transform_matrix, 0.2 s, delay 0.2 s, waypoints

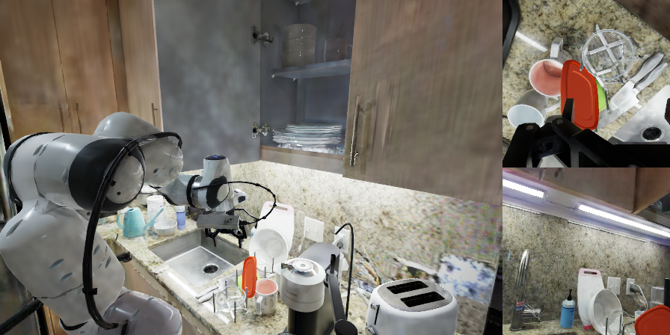R 449 -35 316, 18 -2 -98, -14 99 -5, 88. Camera -329 -386 800, 92 31 -22, 32 -95 0
matrix: -0.973 -0.142 0.182 0.449 -0.148 0.989 -0.019 -0.035 -0.177 -0.046 -0.983 0.316; gripper: 0.088

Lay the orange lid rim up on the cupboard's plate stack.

matrix: -0.959 -0.240 0.153 0.482 -0.231 0.970 0.069 -0.053 -0.165 0.031 -0.986 0.295; gripper: 0.046
